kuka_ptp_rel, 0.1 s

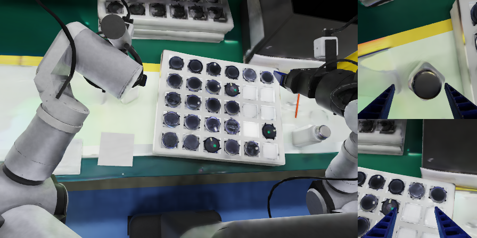R joints -20 -12 -1 -138 -12 105 -81, 420 -199 215, 69 9 -71, 12 -99 -1, 53. L joints -27 43 -10 -114 42 93 70, 425 239 137, 41 -12 -90, -25 -97 1, 71. Camera 128 217 739, 28 -20 -94, -5 -98 19

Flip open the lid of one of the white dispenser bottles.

R: PTP_REL {A1 -4.99, A2 -10.69, A3 7.14, A4 1.63, A5 -9.30, A6 0.12, A7 13.78}
R: GRIP(52.4)
L: PTP_REL {A1 0.09, A2 0.28, A3 0.09, A4 0.01, A5 0.26, A6 -0.25, A7 -0.01}
L: GRIP(69.7)
